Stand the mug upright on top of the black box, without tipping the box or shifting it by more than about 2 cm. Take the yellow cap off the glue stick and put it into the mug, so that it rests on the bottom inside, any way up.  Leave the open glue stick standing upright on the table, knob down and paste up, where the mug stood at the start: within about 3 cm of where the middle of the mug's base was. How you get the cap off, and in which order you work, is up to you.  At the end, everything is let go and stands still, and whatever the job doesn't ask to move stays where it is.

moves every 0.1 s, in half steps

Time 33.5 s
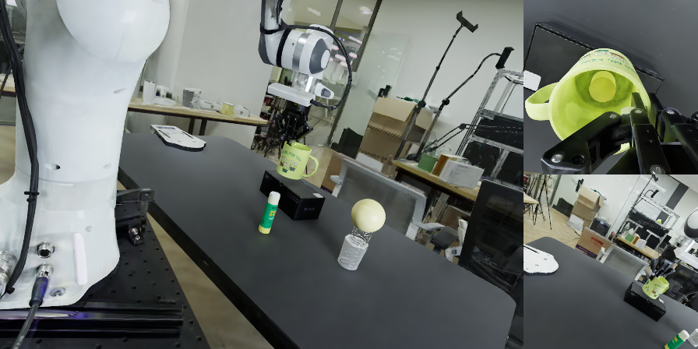C519 R537557484500600501418499557007e489441385

R535498508497502500493
R534498507
R534496507497502500493
R532496505
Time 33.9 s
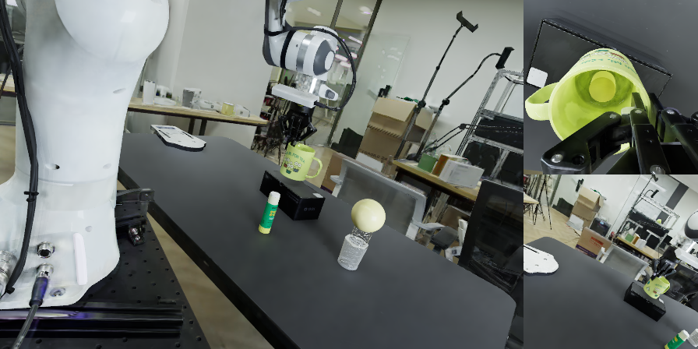C519 R540557484500600501419499558007e490442385

R528496507
R521496508
R515498508
R514498509
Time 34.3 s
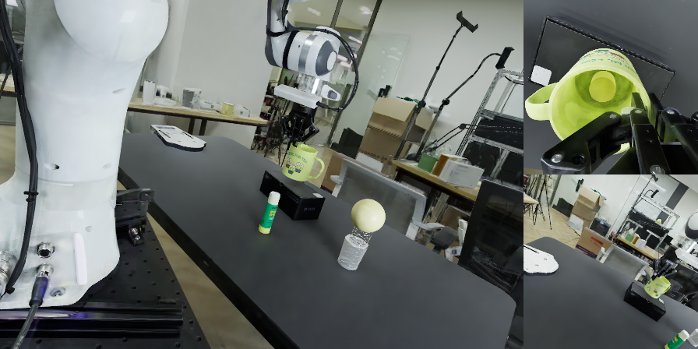C519 R541557484500600501419499559007e491442385

R512498508
R512498508
R510498507
R504500507
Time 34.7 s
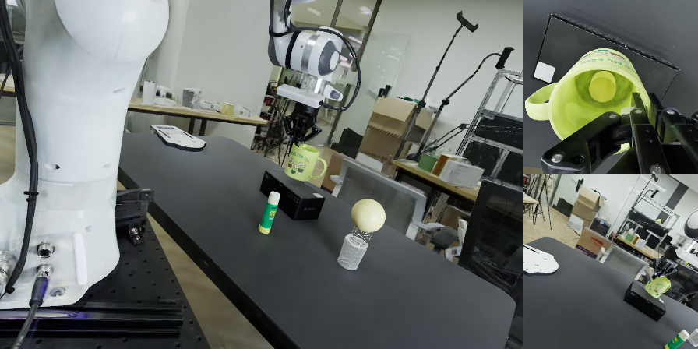C519 R543556484500600500419500558007e492443386

R498500504
hold
hold
hold
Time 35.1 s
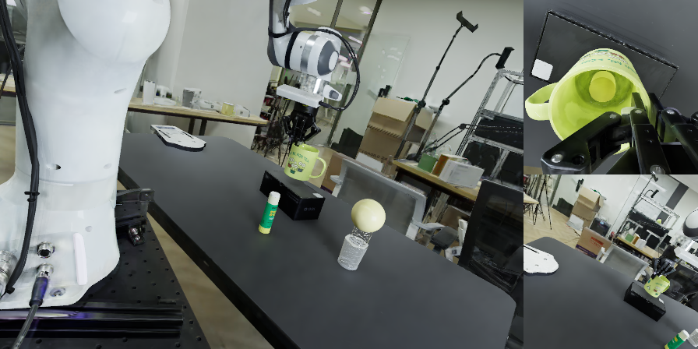C519 R543557485500600500418500558007e491444387

R502498496
R502498496
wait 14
R497502497
R497514497
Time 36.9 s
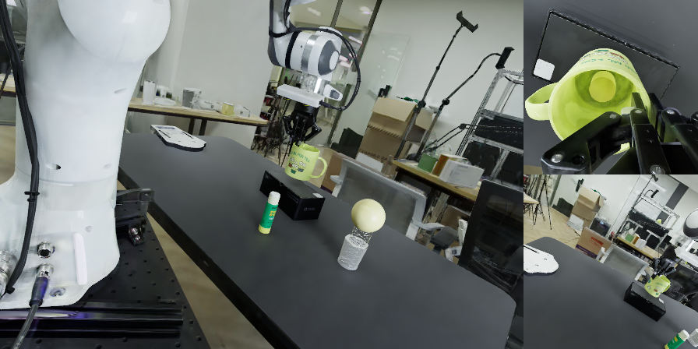C519 R543556485500600500419500558007e491444387

R499522499
R499528501
R501530504
R505530509
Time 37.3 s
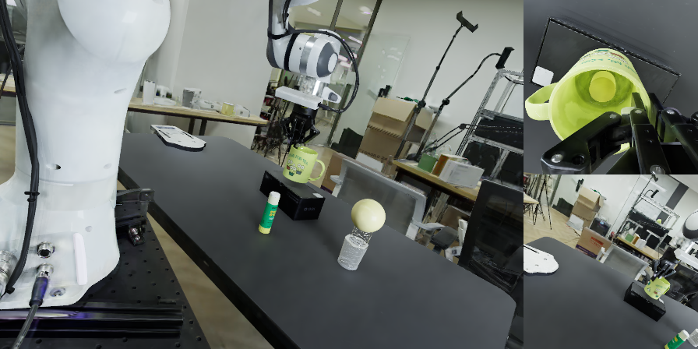C519 R542558483499600498418500558007e492444387

R508532512
R509534513
R511536515
R511532515
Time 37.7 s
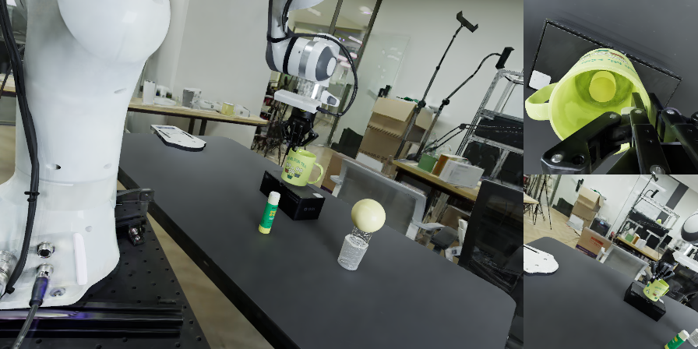C519 R541561483498600498418500558007e492445387

R512526516
R512520516
R512516516
R512514516
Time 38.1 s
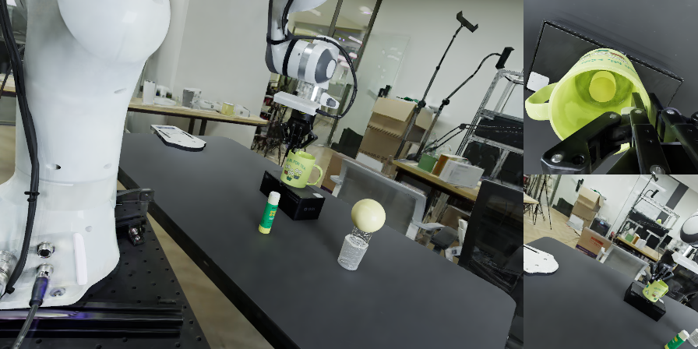C519 R541562483498600498419499558007e492445388

R512514516
R509514513
R508510509
R507506507
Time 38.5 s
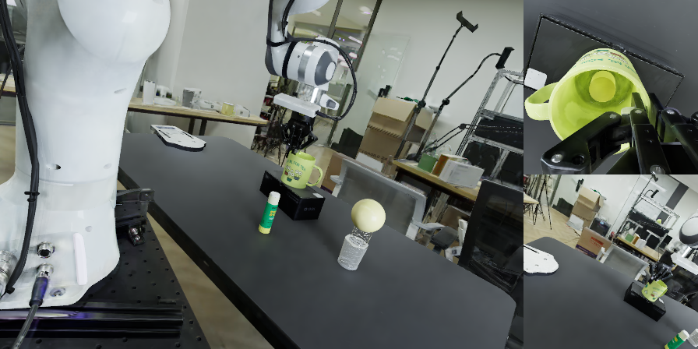C519 R542563484499600500419499558007e493446388

R505506506
R505506506
R504506504499502499529
R503504503500502500529
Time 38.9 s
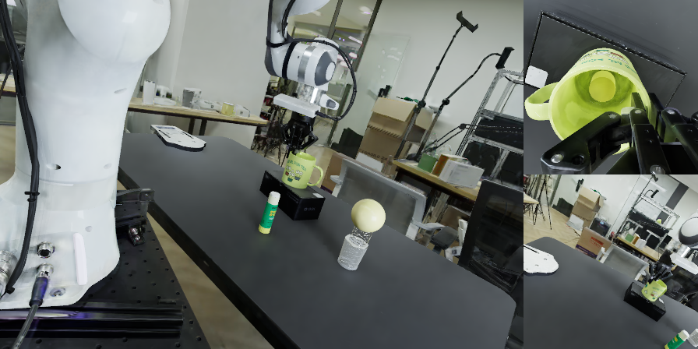C519 R543563485500600500419500558011e493446388

R501504501500500500529
R499504499499500501520
R496500498499500501512
R494498497
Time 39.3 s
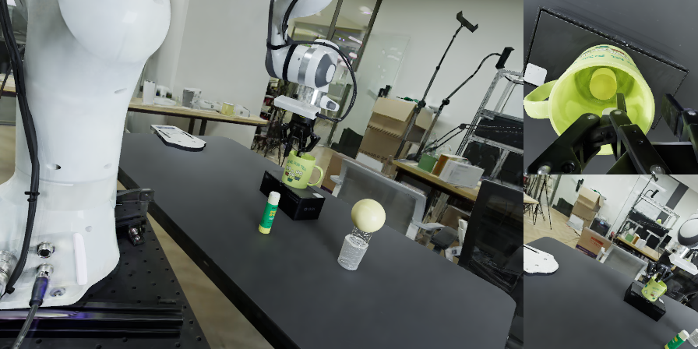C519 R543564485500600500419500559036e493447389

R494496497
R496496496
R497496494
R497496494
R497496494
R496496496
R496496496
R495478494
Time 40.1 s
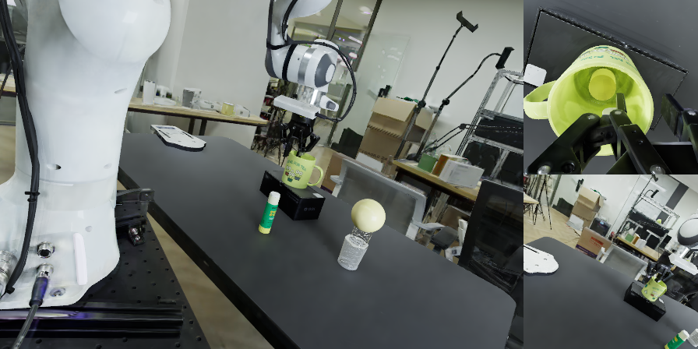C519 R543564485500600500419500559036e493447389

R495460494
R493434493
R492416491
R484422468
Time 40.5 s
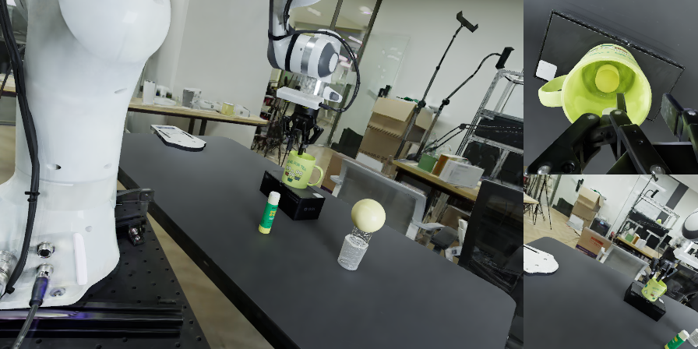C519 R544556484501600499419502559036e491444387

R475434447503502503500
R469464420501504504500
R464486397501504504500
R464498391501504504500
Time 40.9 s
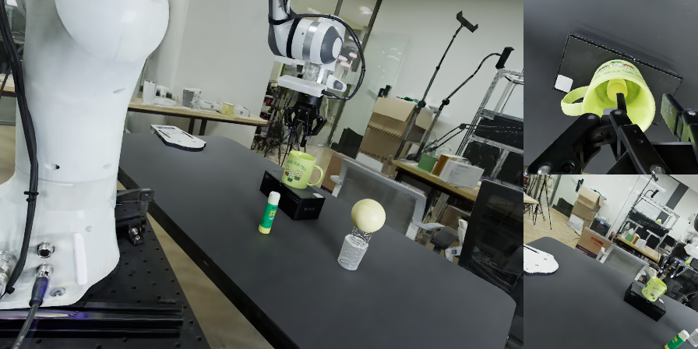C519 R542550475501600497421503561036e487436381

R464504391506504503500
R463508393507502502500
R461508394507502502500
R461512394508500500508
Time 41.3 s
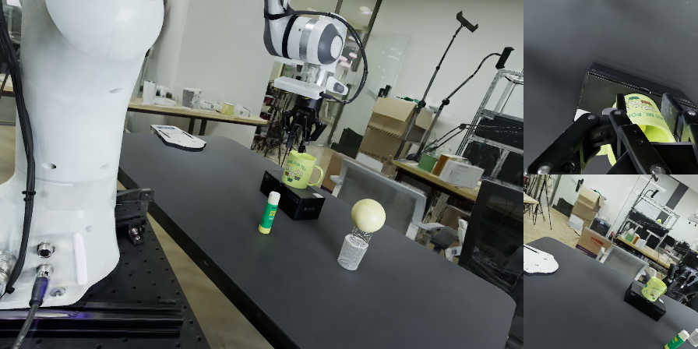C519 R539551461500600496423502564037e482430374

R463516395508500500508
R464520400508500500506
R465526401507500499510
R468532404507502499510
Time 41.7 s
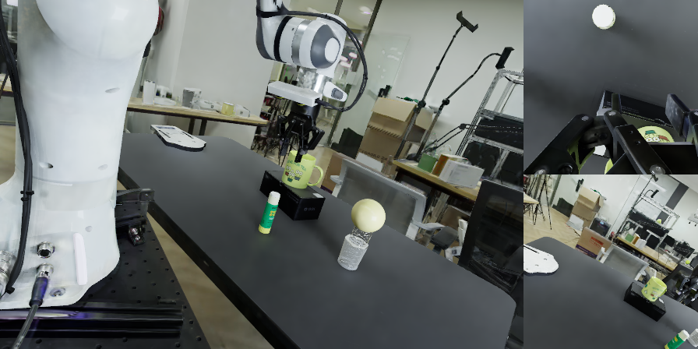C519 R535555447499600497425502566048e478425367

R472532411507500499510
R477524434507500499500
R482518443507498499510
R486514453509498497510
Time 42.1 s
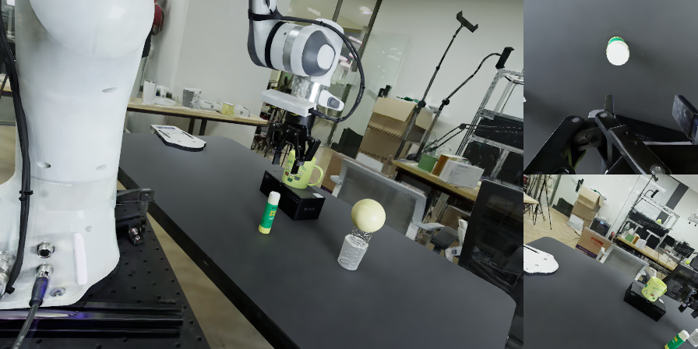C519 R532560436499600497426501568060e475423364

R489512459509498497508
R491512461509498497500
R493508466506498497500
R494506473506498497500
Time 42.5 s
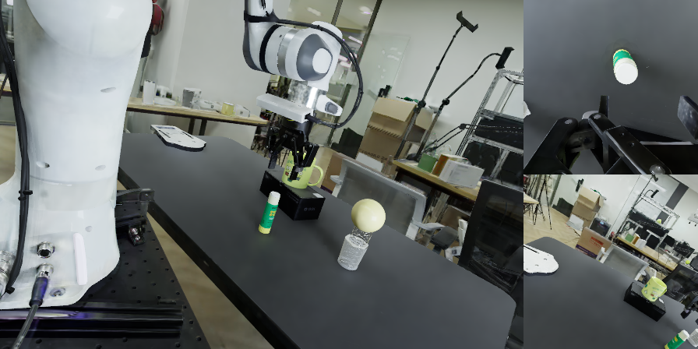C519 R531562431499600497427501568065e474422362

R495504477506498497500
R496504479507498496500
R498504480509498497500
R498504480507496499500
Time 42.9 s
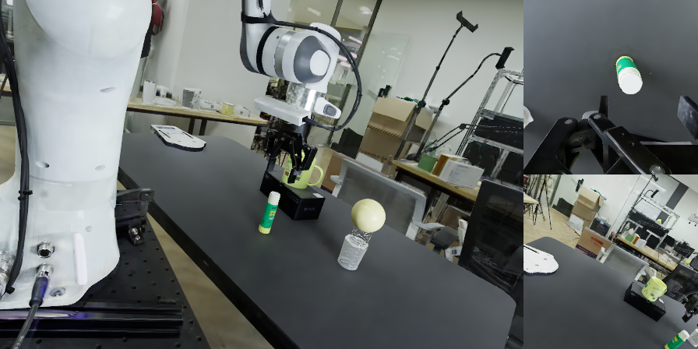C519 R530564428499600497428501569065e473422362

R499500484506496497500
R502498490506496497500
R503496494507496496500
R503496497507496496500
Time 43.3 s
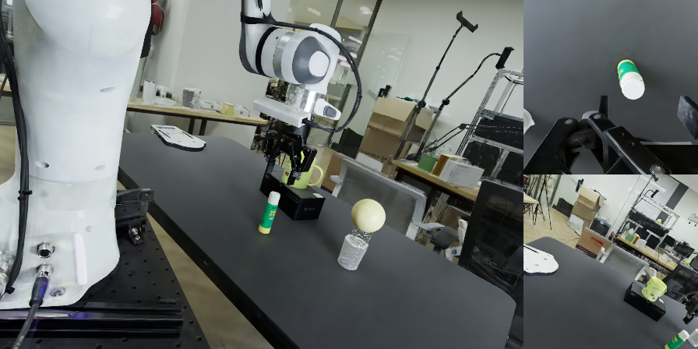C519 R530564427499600497428501569065e473421361

R503496497506496497500
R502496496506496497500
R502496496506496497500
hold
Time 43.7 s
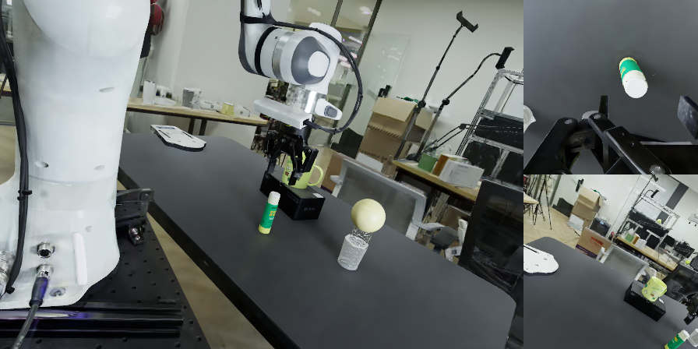C519 R531564427500600499427500568065e472421361

hold
R496498504
R496500504
R498500504
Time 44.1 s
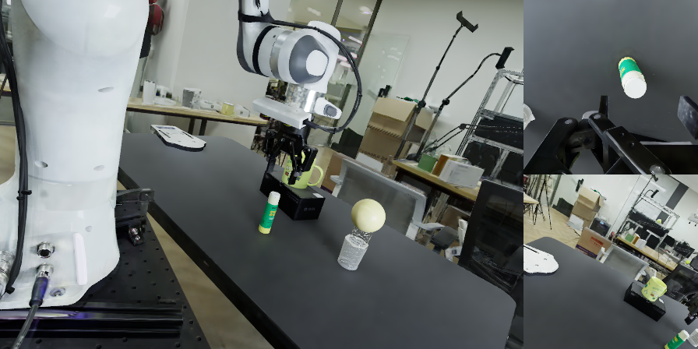C519 R530563427500600500426500567065e471421360

hold
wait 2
R503522500
R504542499
R504564499499502501494
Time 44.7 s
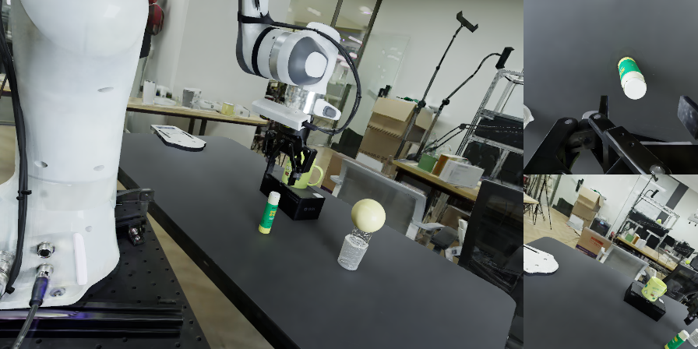C519 R530565427500600501426500568064e473421361

R504576499499502501494
R507578499497500500495
R510560499
R510552499497502500493
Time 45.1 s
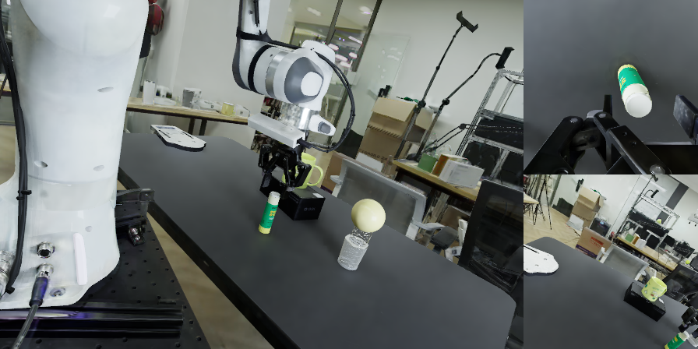C519 R529573426499600501426499567058e478424364

R510544502497504500493
R511540503497504497494
R513538505
R513536505
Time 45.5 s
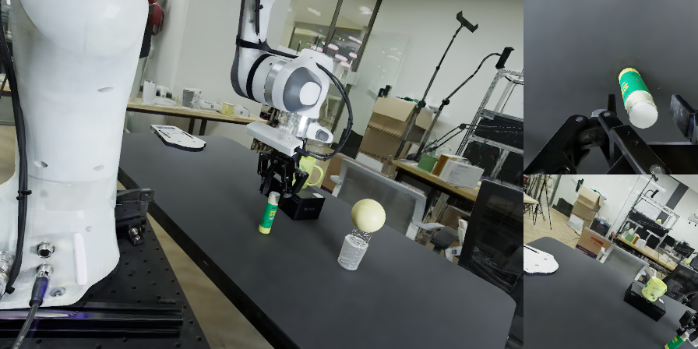C519 R529577426499600502426498567052e481426365

R510536505
R510534507
R510534507
R510528507
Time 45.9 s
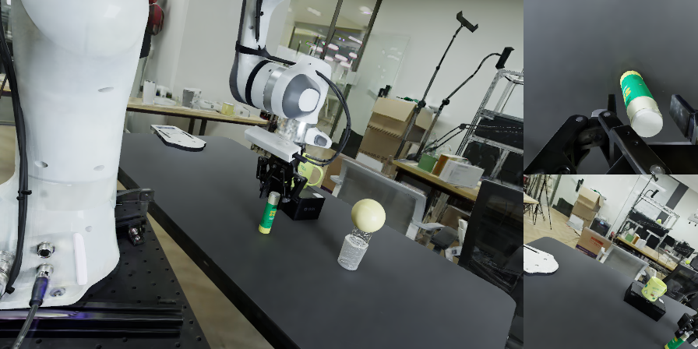C519 R529580425499600502426498567052e484427366

R510522507
R510518507
R510516507
R507514507
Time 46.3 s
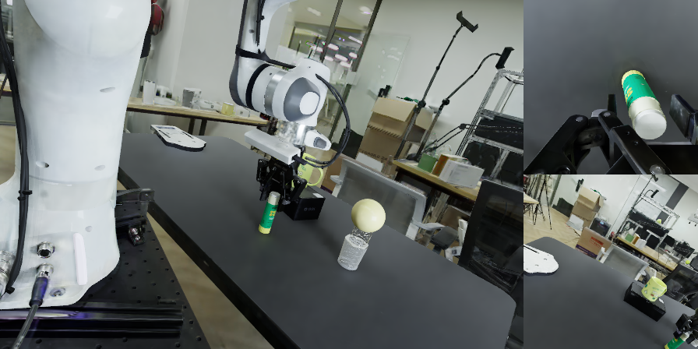C519 R530582426500600501426499568052e485428368

R505510506
R503506503
hold
hold
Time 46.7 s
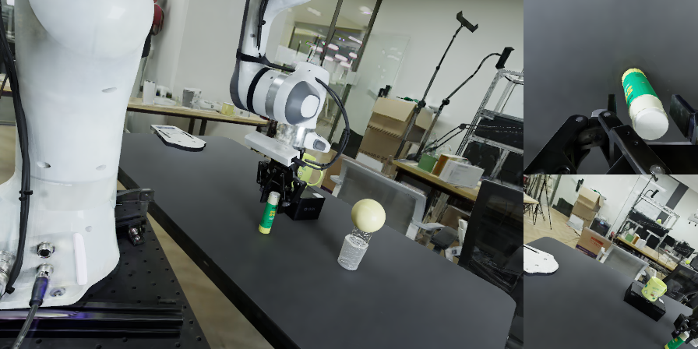C519 R531583427500600500427500568052e486429369

R500496497
R499496499
R499496499
R499496499
R499496499
R499496499
R499496499
R499496499
R499496499
R499496499
R497496497
R497498497
R497498497
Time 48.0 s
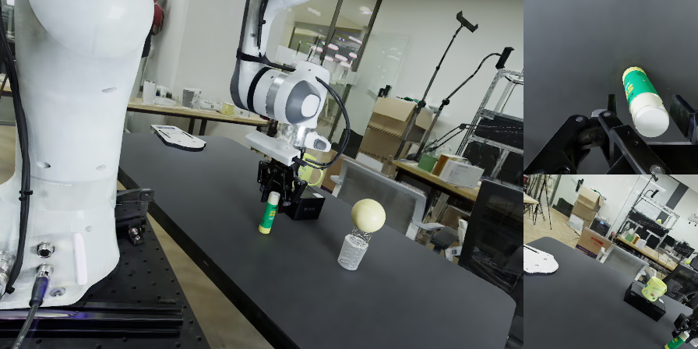C519 R531583427501600500427500568052e486429369

R496500496
R496500496
R496500496
R497500497
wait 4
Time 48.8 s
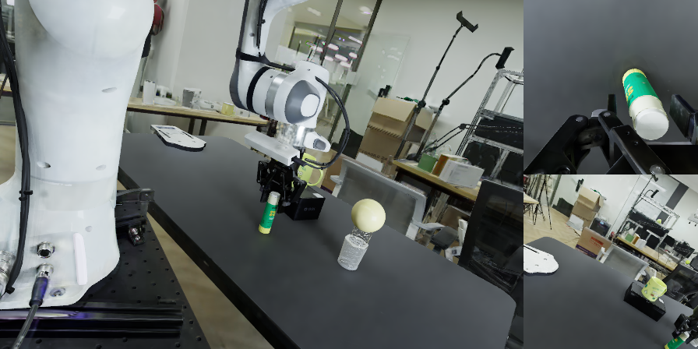C519 R530583426500600500427500568052e485429369

R500500500499500501460
R500500500499500501460
R500500500499500501460
R500500500499500501460
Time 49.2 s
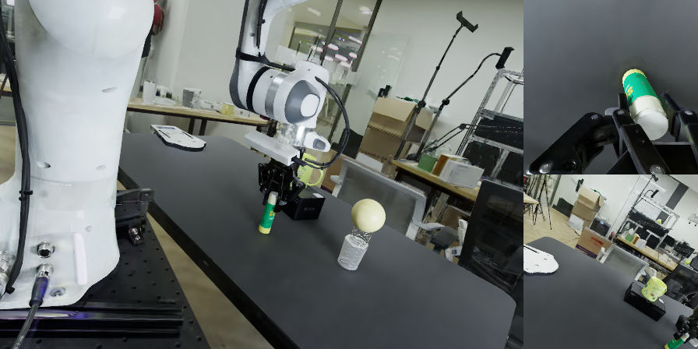C519 R530583426500600500427500568031e485429369

R500500500500500500468
R500500500500500500470
R501500501500500500470
R501500501500500500470
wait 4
R499480499
R497462497
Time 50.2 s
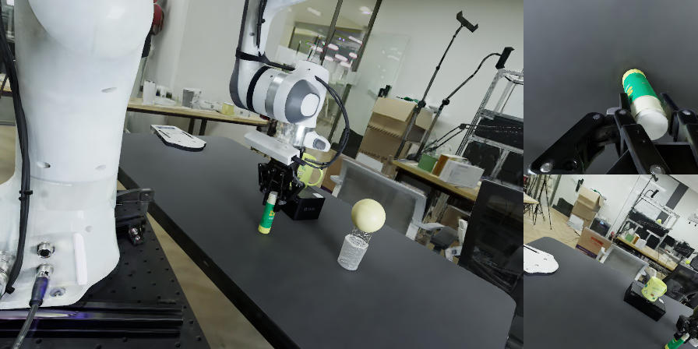C519 R530582426500600500427500568029e485428368

R491446514500496500490
R483436529501494501490
R474452557501488501490
R468470577501486501490
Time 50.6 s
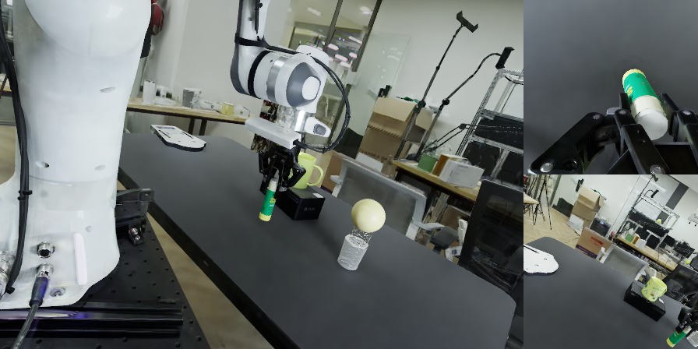C519 R528575431500600499425501566029e480426366

R469488587501484501490
R467500594501484501490
R468508601501486501490
R470514605501486501490
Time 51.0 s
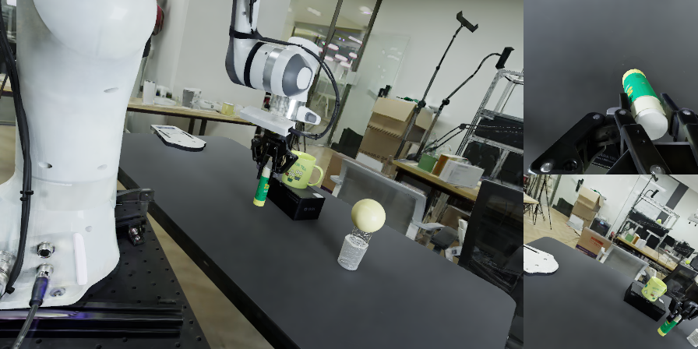C519 R523571443501600500419500559029e479426369

R479518583501490501490
R480520584499490501490
R480520587499488501490
R477518598499488501490
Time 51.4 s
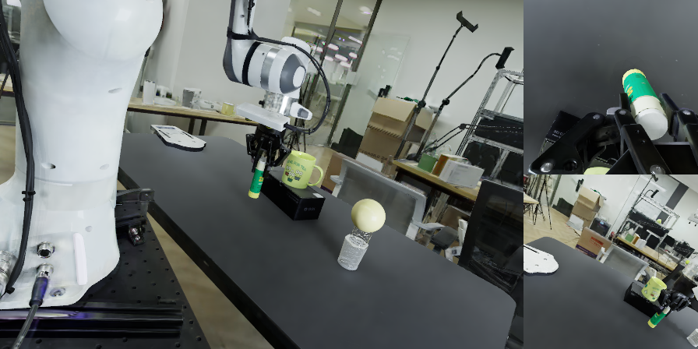C519 R519572454500600500415500553029e481429374

R480518584500490500490
R479520586500490500490
R479520588500488500490
R474520598500488500490
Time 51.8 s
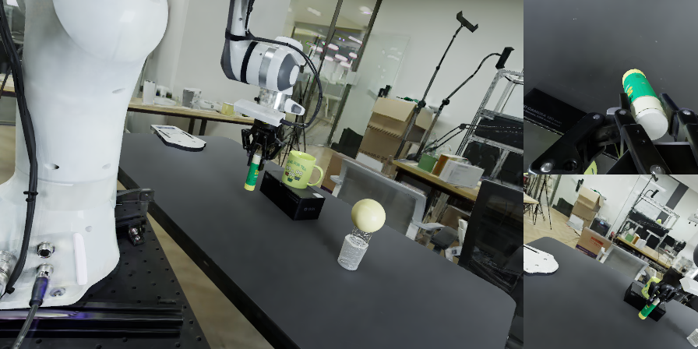C519 R515571465500600500412500547029e482432379

R479520583500490500490
R477522587499490501490
R477522590499488501490
R475522597500488500490
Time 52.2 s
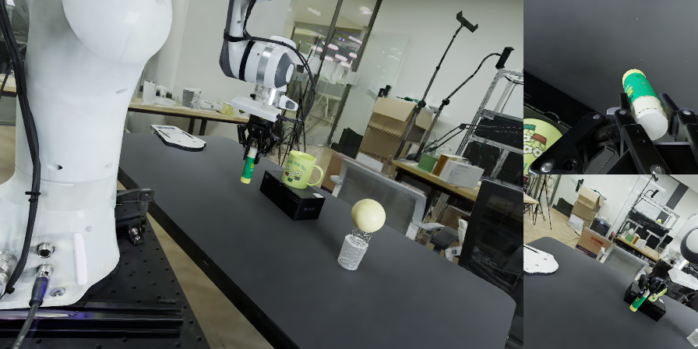C519 R512571476500600500409500542029e483436384

R480524579500490500490
R481536570499492499490
R485544560497492500490
R487548556497494500490
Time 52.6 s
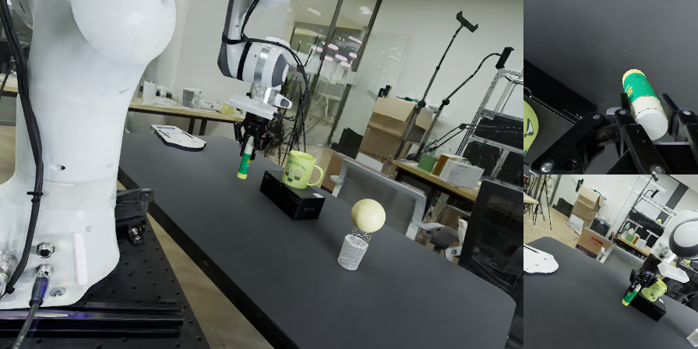C519 R509572485500600500407499537029e484440389

R491544546
R496546534
R499548523
R500548514
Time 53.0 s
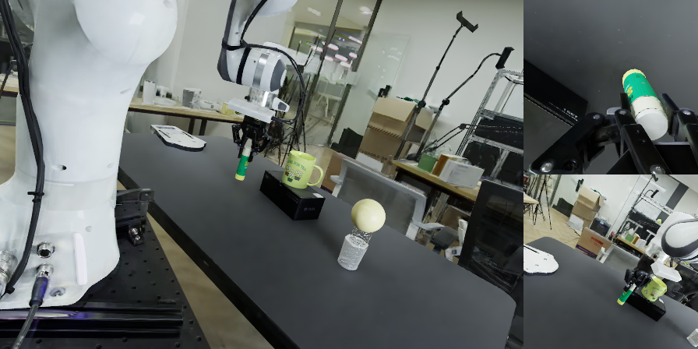C519 R508575488499600500407499536029e486444392

R500546511
R500546511
R500544514
R500544514
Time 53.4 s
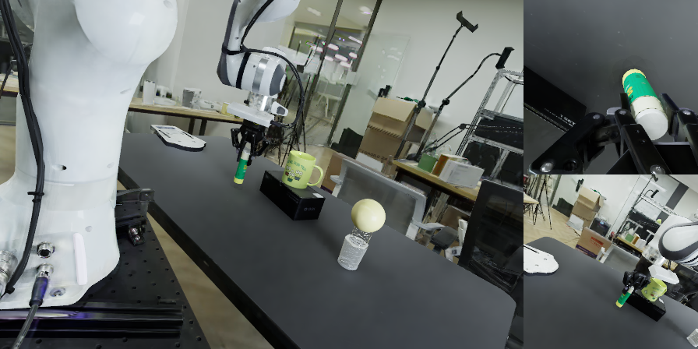C519 R508578488498600499407499536029e487446393

R501540516
R502536514
R502530514
R502528514
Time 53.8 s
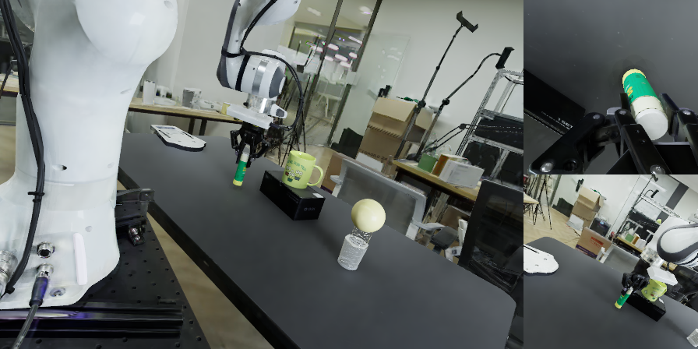C519 R507580488498600498407498536029e487447394

R502526514
R502526514
R501524513
R500518508
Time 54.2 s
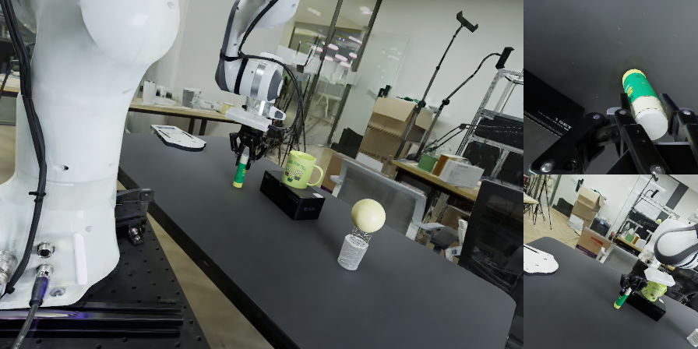C519 R507582489499600499407500536029e487448395

R501510504
R501504501
R501504499
R501504499
R500504497
